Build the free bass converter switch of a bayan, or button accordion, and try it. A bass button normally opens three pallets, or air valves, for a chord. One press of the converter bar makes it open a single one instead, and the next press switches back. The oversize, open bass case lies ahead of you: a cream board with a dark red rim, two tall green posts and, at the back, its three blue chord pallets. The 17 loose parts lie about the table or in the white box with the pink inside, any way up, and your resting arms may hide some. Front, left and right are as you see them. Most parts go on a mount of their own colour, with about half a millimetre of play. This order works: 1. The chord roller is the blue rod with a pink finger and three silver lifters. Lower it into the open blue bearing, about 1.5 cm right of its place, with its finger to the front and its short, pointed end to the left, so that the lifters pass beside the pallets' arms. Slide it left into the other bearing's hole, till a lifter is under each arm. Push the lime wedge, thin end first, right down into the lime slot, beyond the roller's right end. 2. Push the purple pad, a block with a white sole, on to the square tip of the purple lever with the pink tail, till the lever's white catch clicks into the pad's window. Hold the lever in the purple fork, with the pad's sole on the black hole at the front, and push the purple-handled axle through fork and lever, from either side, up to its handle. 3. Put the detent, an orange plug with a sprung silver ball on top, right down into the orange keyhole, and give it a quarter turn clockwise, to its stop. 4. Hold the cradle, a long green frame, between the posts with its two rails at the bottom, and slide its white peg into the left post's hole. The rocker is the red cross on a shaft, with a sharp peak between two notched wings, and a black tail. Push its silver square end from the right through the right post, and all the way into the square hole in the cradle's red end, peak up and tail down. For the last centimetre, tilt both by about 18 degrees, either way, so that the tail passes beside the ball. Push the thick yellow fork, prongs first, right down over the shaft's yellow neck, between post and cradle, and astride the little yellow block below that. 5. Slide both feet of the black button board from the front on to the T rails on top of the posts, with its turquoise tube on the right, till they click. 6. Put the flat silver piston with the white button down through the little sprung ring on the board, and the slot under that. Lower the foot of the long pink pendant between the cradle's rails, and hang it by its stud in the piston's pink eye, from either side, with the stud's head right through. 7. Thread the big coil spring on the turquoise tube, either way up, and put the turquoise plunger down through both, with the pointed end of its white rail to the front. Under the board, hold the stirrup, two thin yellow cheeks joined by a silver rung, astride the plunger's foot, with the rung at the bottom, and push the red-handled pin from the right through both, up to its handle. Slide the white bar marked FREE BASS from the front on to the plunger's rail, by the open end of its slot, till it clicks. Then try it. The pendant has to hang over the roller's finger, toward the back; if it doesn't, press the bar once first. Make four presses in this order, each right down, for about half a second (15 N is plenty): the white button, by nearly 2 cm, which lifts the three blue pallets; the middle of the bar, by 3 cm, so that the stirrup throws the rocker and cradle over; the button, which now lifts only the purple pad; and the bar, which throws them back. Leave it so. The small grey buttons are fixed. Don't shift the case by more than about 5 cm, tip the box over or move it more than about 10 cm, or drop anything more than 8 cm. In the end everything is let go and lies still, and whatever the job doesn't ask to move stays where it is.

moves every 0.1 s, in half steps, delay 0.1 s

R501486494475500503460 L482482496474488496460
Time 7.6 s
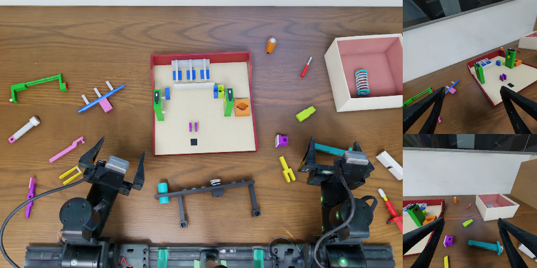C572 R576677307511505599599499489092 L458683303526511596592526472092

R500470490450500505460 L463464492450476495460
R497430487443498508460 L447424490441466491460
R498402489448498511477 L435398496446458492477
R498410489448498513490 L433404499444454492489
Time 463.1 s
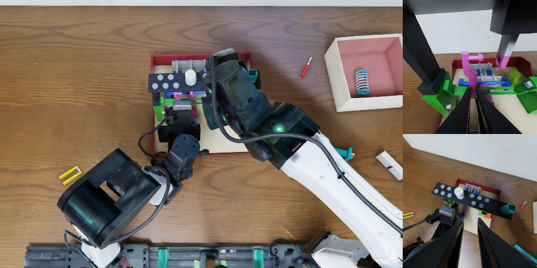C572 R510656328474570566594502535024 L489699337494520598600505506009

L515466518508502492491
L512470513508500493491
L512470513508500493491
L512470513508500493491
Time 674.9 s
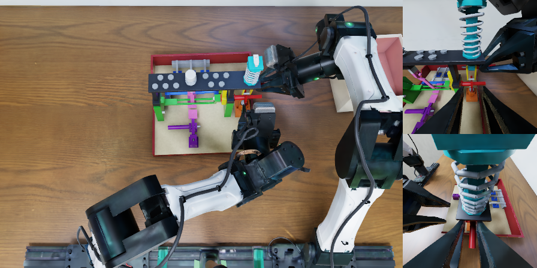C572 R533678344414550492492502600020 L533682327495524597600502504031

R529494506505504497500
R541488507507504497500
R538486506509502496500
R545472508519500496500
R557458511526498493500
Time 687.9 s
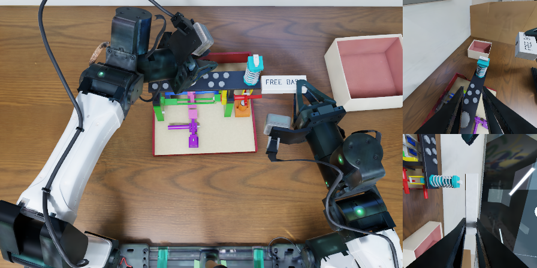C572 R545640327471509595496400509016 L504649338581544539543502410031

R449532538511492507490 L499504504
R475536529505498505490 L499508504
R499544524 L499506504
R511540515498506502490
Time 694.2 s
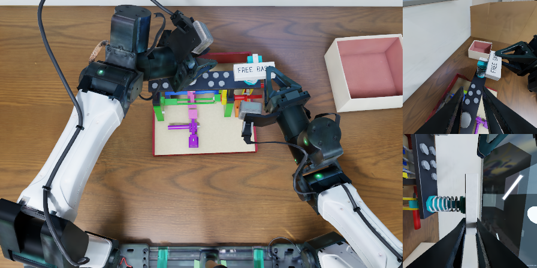C572 R535650338464500593499400500016 L504649339581544539543502410031

R507504514494504499490
R507504514494504499490
R507504514494506499490
R509502514496506499490
R507504514494504499490
R507504514494504499490
R507502514496504499490
R509504514494506499490
R509504514494506499490
R507502514496506499490
R507502514496506499490
R505498507496504499490
R502490500
R503484495
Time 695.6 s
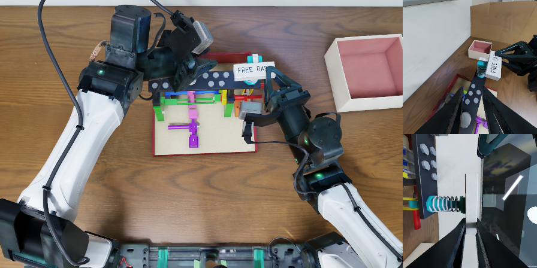C572 R535650338463501593499400500016 L504649339581544539543502410031

R506476491500504500490
R507470487
R505466485
R506472491506504501490
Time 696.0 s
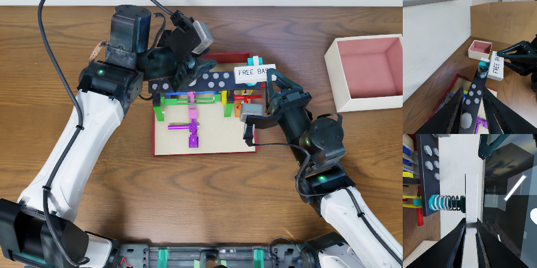C572 R535650337463503593498400503016 L504649339581544539543502410031

R509478498506506501490
R510478500506506501490
R510480500506506501490
R508480500506504501490
R508480500506504501490
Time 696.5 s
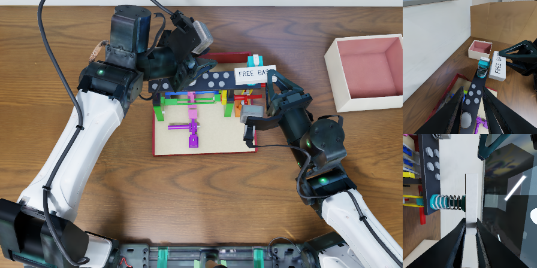C572 R535649336463503593498400503016 L504649339581544539543502410031

R506482499504504501490
R506482499504504501490
R506482499504504501490
R506482499
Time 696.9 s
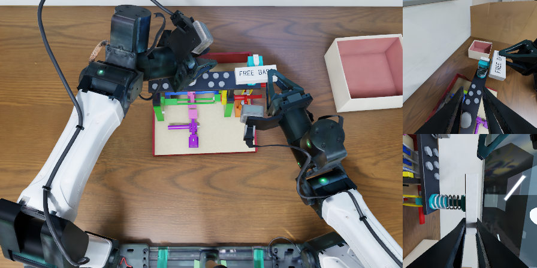C572 R536649336464503593498400502016 L504649339581544539543502410031

R504486501
R502490502
R500490502
R500490502
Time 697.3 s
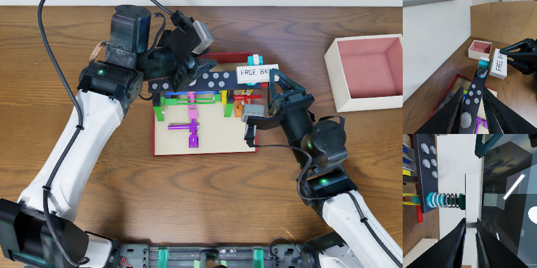C572 R536648336465502594498400502016 L504649339581544539543502410031

R500490502
R498490502
R498496500
hold
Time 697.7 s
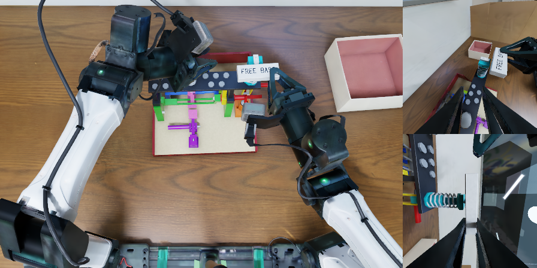C572 R536647336465502594498400501016 L504649339581544539543502410031

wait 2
R498504500
R496508501
R497512503
R499516504
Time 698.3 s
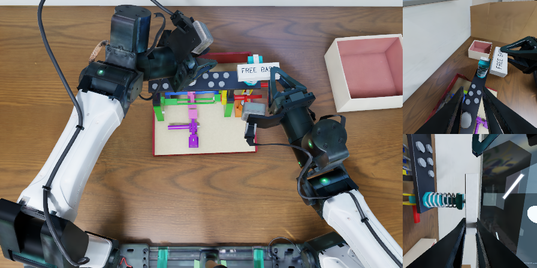C572 R537646336466501594498400500016 L504649339581544539543502410031

R499522504
R499526504
R497526503
R495526503
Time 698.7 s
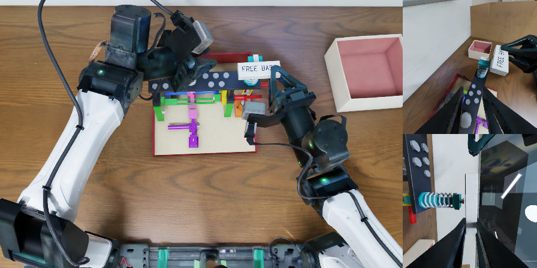C572 R537645336466499594499400499016 L504649339581544539543502410031

R496526501
R496524501
R498524502
R498522500
R498520498
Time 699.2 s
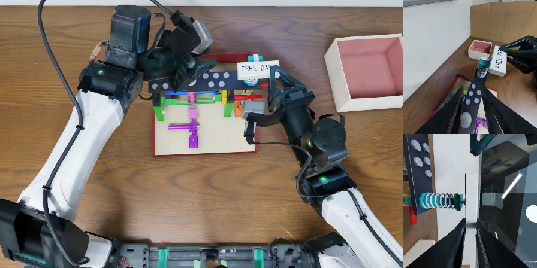C572 R536647337466500594499400499016 L504649339581544539543502410031

R500514498
R500506500
hold
hold
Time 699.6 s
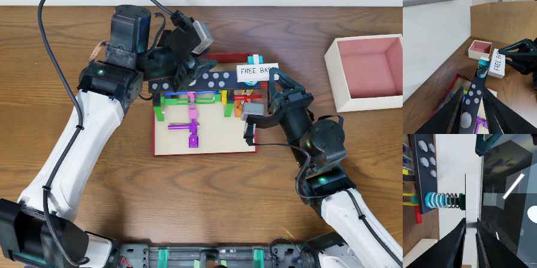C572 R536648337465501594498400501016 L504649339581544539543502410031

hold
hold
R500502500
R502504500
R502504500
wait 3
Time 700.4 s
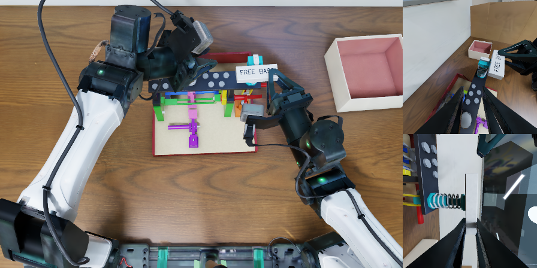C572 R536649337465502594498400501016 L504649339581544539543502410031

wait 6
R500500500502500500490
R502498500
hold
hold
hold
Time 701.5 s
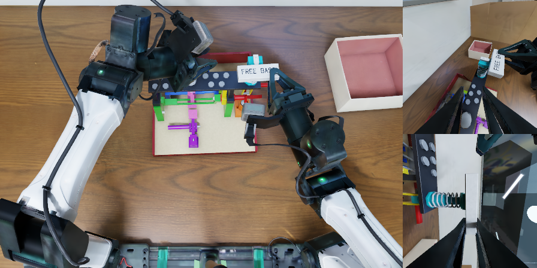C572 R537649337465501594498400500016 L504649339581544539543502410031

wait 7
R500500502
R499504504
R499506504
R500508502
R499508504
R499510504
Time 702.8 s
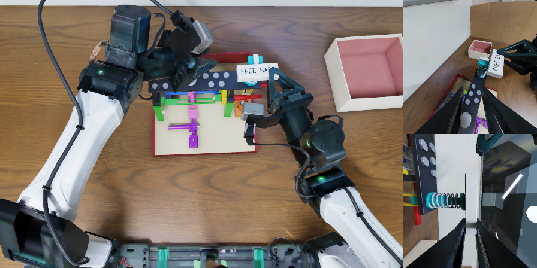C572 R537649337465500594498400499016 L504649339581544539543502410031

R501510506
R501510506
R500510510
R499510512494500499490
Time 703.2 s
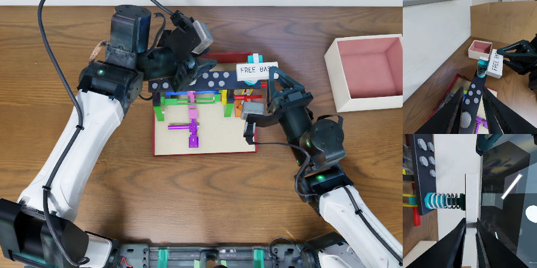C572 R536649338465499594499400498016 L504649339581544539543502410031

R500510516494500499490
R500506518494500499490
R500504516494500499490
R499500512
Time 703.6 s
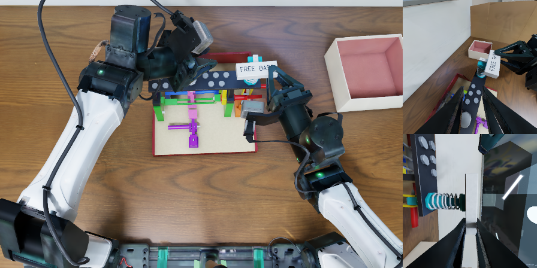C572 R536650339464500593498400500016 L504649339581544539543502410031

R500500510
R500500508
R500500508
R500500508
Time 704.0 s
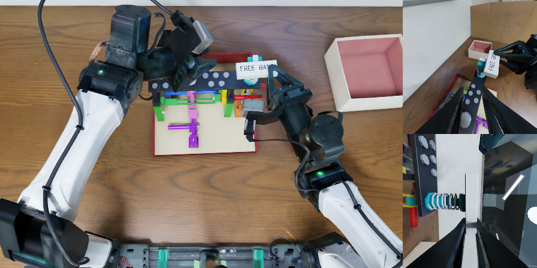C572 R536650339464501593498400500016 L504649339581544539543502410031

R501500506
R501500504
hold
hold
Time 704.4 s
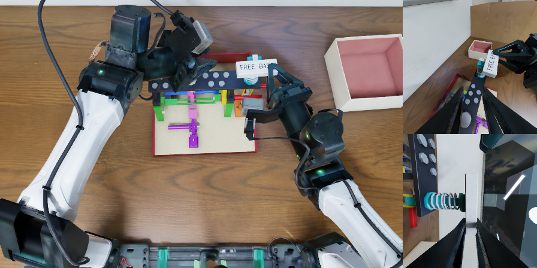C572 R536650340464502593498400501016 L504649339581544539543502410031

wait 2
R497492497
R493486492
R494478489504500501490
R497472485506500501490
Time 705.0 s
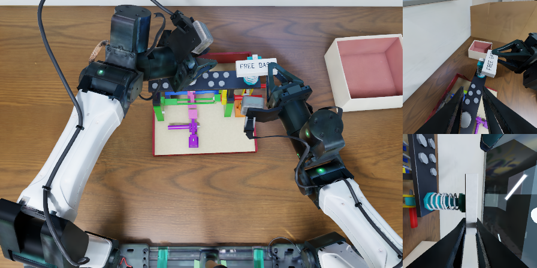C572 R536650341464504593498400503016 L504649339581544539543502410031

R498470479508500502490
R497466475508500502490
R499466477510500502490
R497468475510500502490
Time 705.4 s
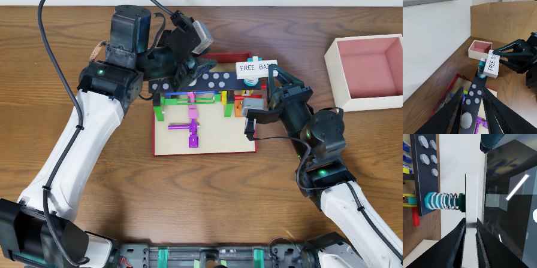C572 R536650339464505593497400505016 L504649339581544539543502410031

R498468473512500503490
R501472476512500503490
R502476480512500501490
R502476480512500501490
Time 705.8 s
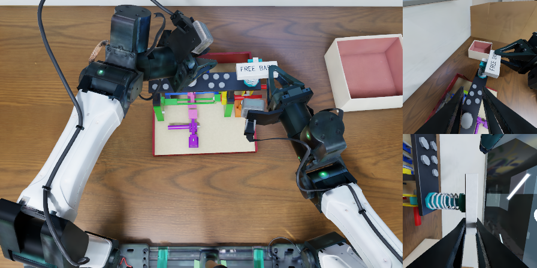C572 R536650339465506593498400506016 L504649339581544539543502410031

R502476480512500501490
R502476480512500501490
R500478482512500501490
R500478482512500501490
R502478482510500500490
R502478484510500500490
R501478486508500500490
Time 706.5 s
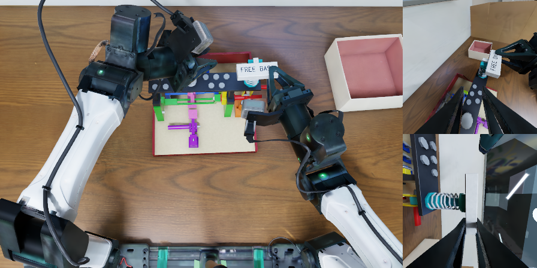C572 R537650338465505594498400505016 L504649339581544539543502410031

R501478486508500500490
R501478486508500500490
R501478486508500500490
R501478488508500500490
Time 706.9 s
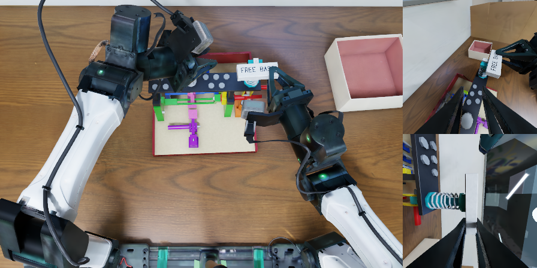C572 R537650338465505594498400504016 L504649339581544539543502410031

R501478488508498502490
R501478488508498502490
R501478488508498502490
R498480489508498502490
R500480492508500502490
R500480492508500502490
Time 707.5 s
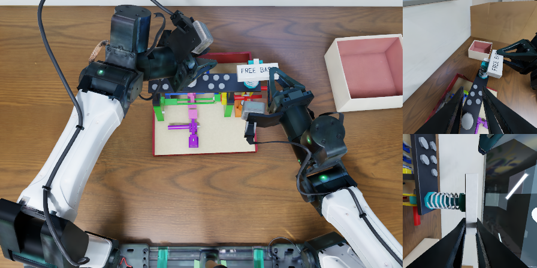C572 R537649337465505594498400504016 L504649339581544539543502410031

R500480492508500502490
R500480492508500502490
R500480492508498502490
R500480492508498502490
R500480492508498502490
R500482492508498502490
R500482492508498502490
R500480492508498502490
R497486493508498502490
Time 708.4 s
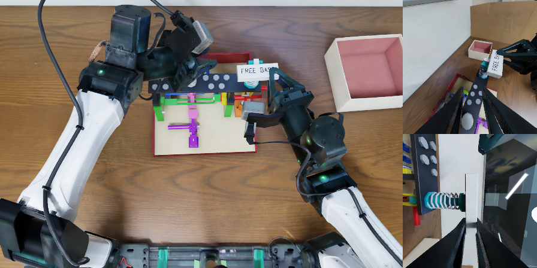C572 R537649337465504594498400504016 L504649339581544539543502410031

R493490494508498502490
R495494497508500502490
R494498499508500502490
R497500505
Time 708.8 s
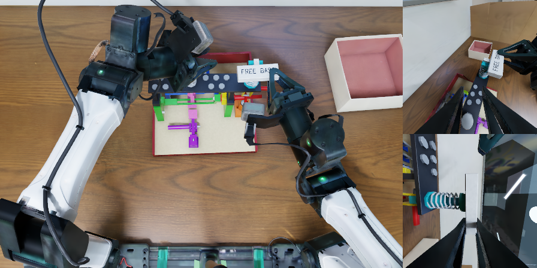C572 R537649337466502594498400501016 L504649339581544539543502410031

R500504510502502502490
R498514518
R497514522494500501490
R496514526492500500490
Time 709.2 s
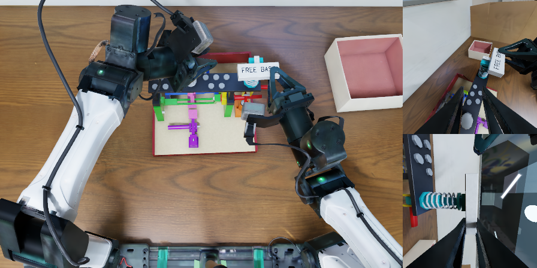C572 R537648337466499594498400498016 L504649339581544539543502410031

R496504528494500501490
R497504532494500501490
R497504532494500501490
R498506528494500501490
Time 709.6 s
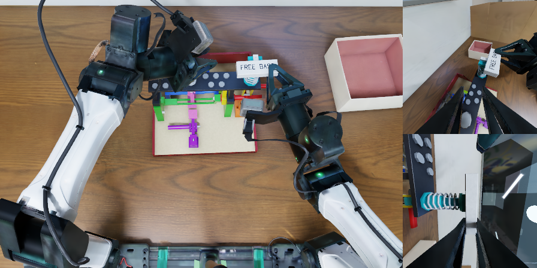C572 R536649339466500594498400500016 L504649339581544539543502410031

R497506530494500501490
R499506534494500501490
R497504534494500501490
R496504536494500501490
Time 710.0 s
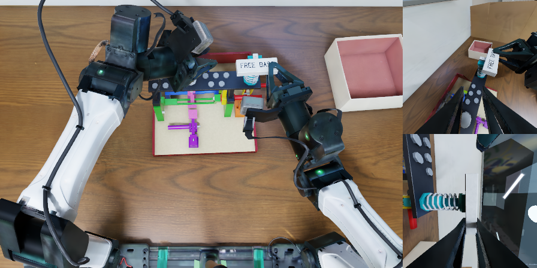C572 R536649340465501594499400500016 L504649339581544539543502410031

R498504538494500499490
R498504538
R497502534
R497500530
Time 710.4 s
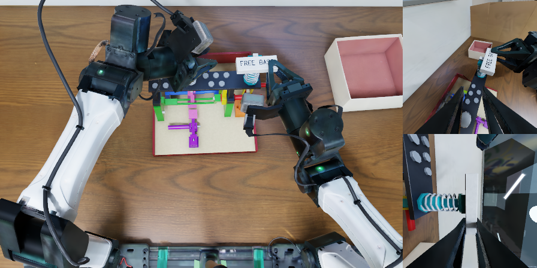C572 R536649342465502594499400501016 L504649339581544539543502410031

R495502530
R495504530
R496504528
R496504528
R496504528
R496504528
R496504528
R496504528
R496504528
R496504528
R496504528
R496504528
R494504525495504497490
R490504525495504497490
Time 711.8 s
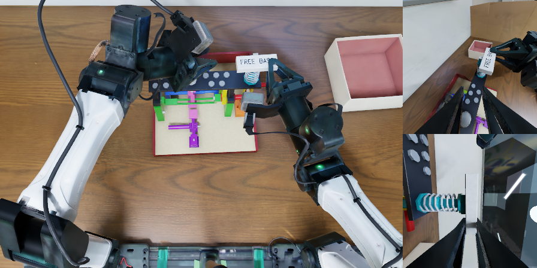C572 R536649342465502594499400502016 L504649339581544539543502410031

R492504525495508497490
R494506525495510497490
R495506523495510495490
R495506521495508495490
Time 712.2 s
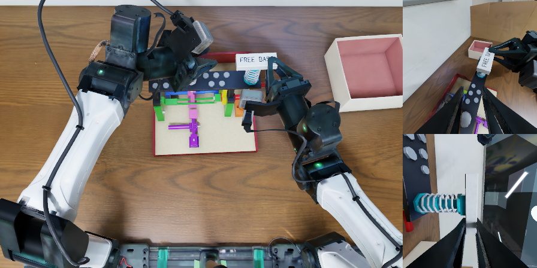C572 R536649343467503594499400503016 L504649339581544539543502410031

R496506518495506495490
R494506517495504497490
R494506517497504497490
R495506513
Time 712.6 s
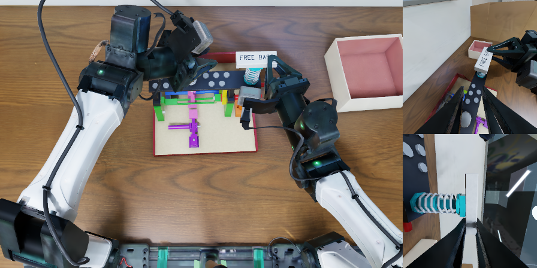C572 R536649344470505595498400504016 L504649339581544539543502410031

R496506509
R496506509
R496506509
R496506509
R496506509
R496506509
R496506509
R496506509
R496506509
R496506509
R496506509
R497506514
R500506518
R500506520
R499506522
R498502520
R498498520
R498498518
R498498518
R496498518
R496498518
R498498518
R498498518
R496498518
R496498518
R498498518
R498498518
R496498518
R496498518
R498498518
R496498509
R494500499500498500490
R494504501498498500519
R497508505498498500519
R495508505498498500515
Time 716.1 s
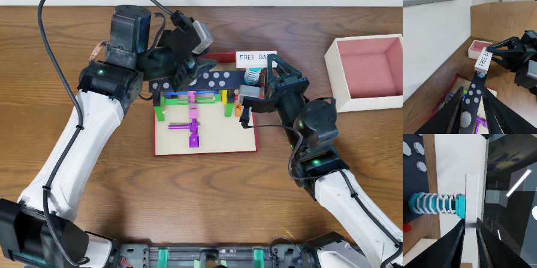C572 R536649345470505595497400505026 L504649339581544539543502410031

R498502502
R498498502
hold
R501498486
R505498470
R506498471
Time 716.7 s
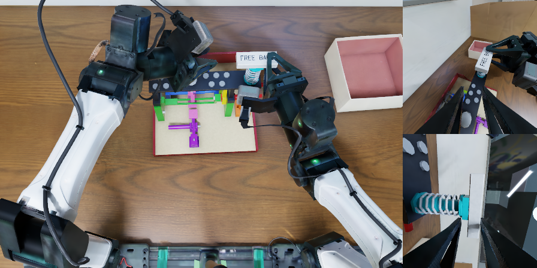C572 R536650345471506595496400505033 L504649339581544539543502410031

R508504465
R506522464
R506522462
R505518466
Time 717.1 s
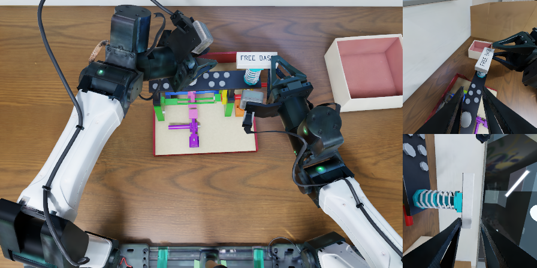C572 R537647341470504595497400503034 L504649339581544539543502410031

R505522470
R504522472
R504522472
R506522473
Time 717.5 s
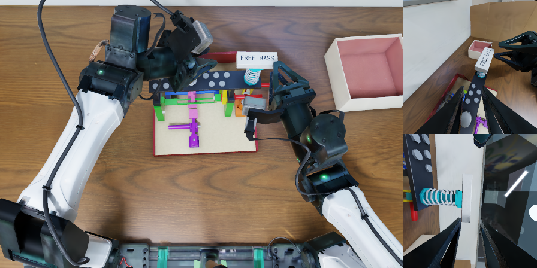C572 R538647338470504595497400503034 L504649339581544539543502410031

R505526479494500501500
R503526484494500501500
R503528488494500501500
R503528488494500501500
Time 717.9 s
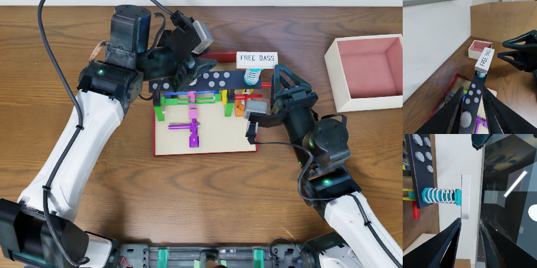C572 R538646336470503595497400502034 L504649339581544539543502410031

R503528488494500501500
R503526488494500501500
R502520492
R501510496
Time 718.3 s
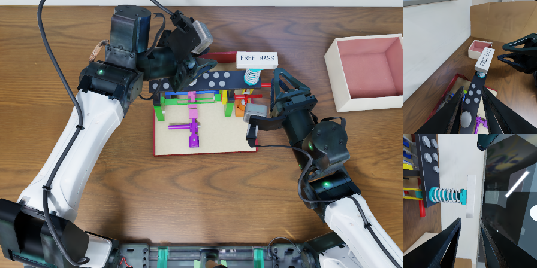C572 R539648335470505595496400504034 L504649339581544539543502410031

R500506498
hold
hold
hold
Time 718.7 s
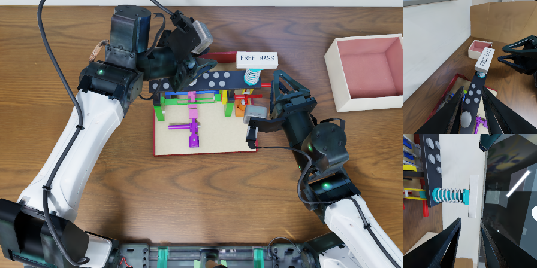C572 R539649335470506595497400505034 L504649339581544539543502410031

hold
hold
R494492489494500507467 L472502471500496500500
R490484479488498516467 L445506443498494500500
R490464471486500526490 L423512413500490498500
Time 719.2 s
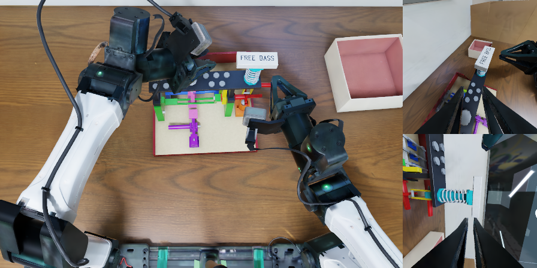C572 R538652333469510595497401510005 L502650337580545540544501410031

R490442469489500532500 L420508398505490497500
R492420461487502540500 L427530396504488499500
R494414452484504546500 L434552401504488499500
R488408452475508558500 L443584426502482500500
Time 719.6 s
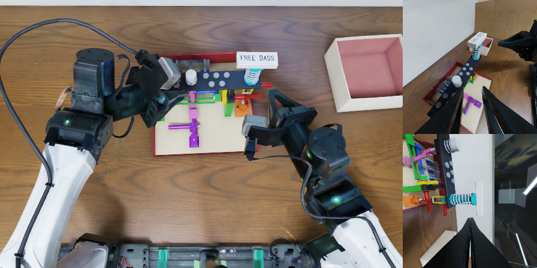C572 R537651326467522592508404526000 L488653321576545547552500415031

R483406457466512568500 L450604448502478500500
R471410483459518575500 L462612475500474500500
R460418505456524576500 L469614493496472499500
R439432534453530576500 L474602505494470499500
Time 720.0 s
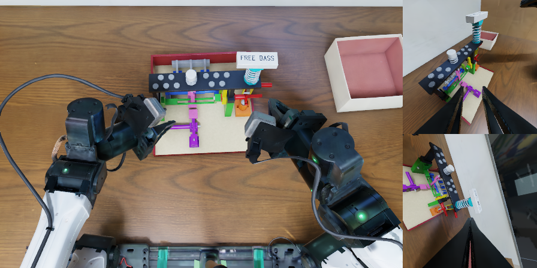C572 R534641318464533587535418545000 L482668313572541556560505420031

R425458553447532574500 L478592507492470498500
R413472567450536571500 L480576508493472496500
R408484574452540567500 L485570505493474496500
R409488570458540560500 L488568499493476496500
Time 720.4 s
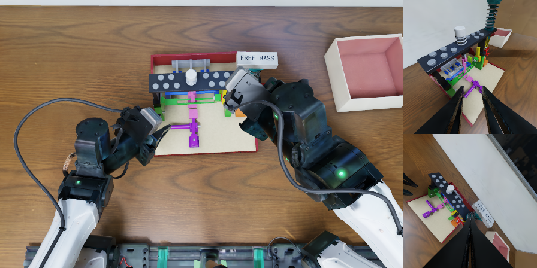C572 R521640326464549580563450559000 L479681315564539567571504430031

R414500565462538553500 L489564495493478496500
R424508557468536544500 L487560493493478494500
R427510551473534539500 L486558491493478494500
R428518550474532535500 L485558486493478492500
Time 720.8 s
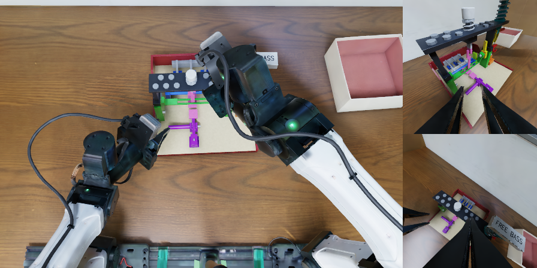C572 R507644335467559573582479554000 L478688315558536573578503437031

R426524549474532535500 L483556484493476492500
R444534539482526527500 L487544485493482494500
R461540528487520520500 L490532490493488496500
R477538520497512514500 L495518495496492499500
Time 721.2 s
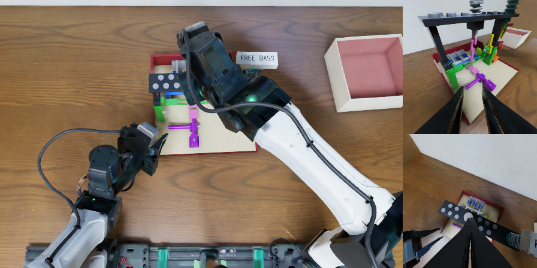C572 R498652341469565569590497543000 L477694314553534578583499444031

R487546513498508508500 L497514493
R496546507 L500514492
R497526505 L500512492
R494508509 L501508494
